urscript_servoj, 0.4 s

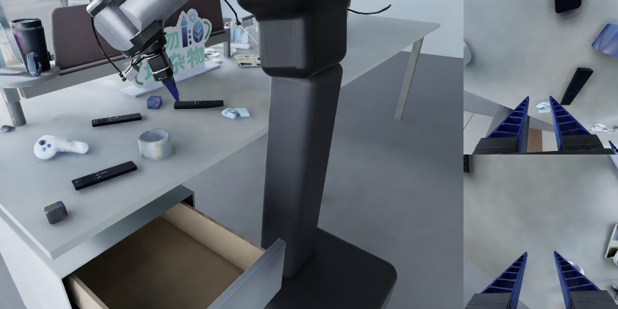R joints -16 -69 20 -119 -66 81 -101, 299 -310 371, 12 14 -98, 77 -64 0, 51. L joints -39 46 -37 -100 73 92 -6, 292 144 344, -19 -22 -96, 76 -65 0, 40. Camera -506 823 754, 55 -66 -51, -76 -65 0
servoj([-0.2831, -1.2106, 0.3434, -2.0811, -1.1531, 1.4132, -1.7651]) # right
rq_move(129) # right
servoj([-0.6862, 0.8094, -0.6487, -1.7462, 1.2772, 1.6044, -0.1075]) # left
rq_move(156) # left

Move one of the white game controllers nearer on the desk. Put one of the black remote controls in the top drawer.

servoj([-0.2099, -1.3046, 0.2773, -1.9716, -1.2418, 1.3711, -1.9346]) # right
rq_move(127) # right
servoj([-0.8207, 0.7334, -0.7483, -1.5866, 1.3382, 1.5909, -0.0184]) # left
rq_move(153) # left
